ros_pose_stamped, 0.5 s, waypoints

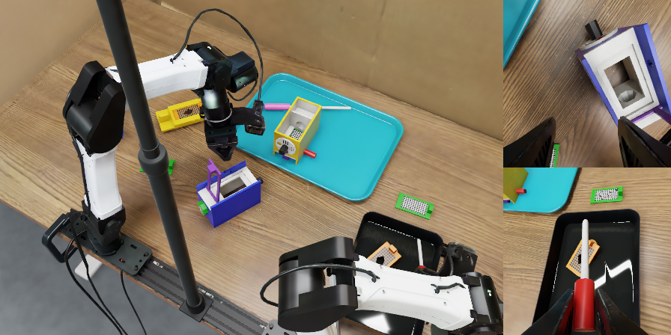R 206 -371 182, 63 36 -69, 24 -93 -27, 15. L 293 118 146, -7 -17 -98, -79 -58 16, 49. Camera -259 -285 1067, 48 29 -83, 51 -86 -1
right_pose: {position: {x: 0.2063, y: -0.3710, z: 0.1816}, orientation: {x: -0.916, y: -0.064, z: -0.357, w: 0.171}}
right_gripper: {position: 0.0147}
left_pose: {position: {x: 0.2932, y: 0.1181, z: 0.1464}, orientation: {x: 0.890, y: -0.446, z: 0.005, w: 0.094}}
left_gripper: {position: 0.0486}

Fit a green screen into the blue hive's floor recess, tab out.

right_pose: {position: {x: 0.2064, y: -0.3709, z: 0.1815}, orientation: {x: -0.916, y: -0.064, z: -0.358, w: 0.170}}
right_gripper: {position: 0.0000}
left_pose: {position: {x: 0.2405, y: 0.2705, z: 0.0930}, orientation: {x: 0.846, y: -0.533, z: -0.013, w: 0.009}}
left_gripper: {position: 0.0495}
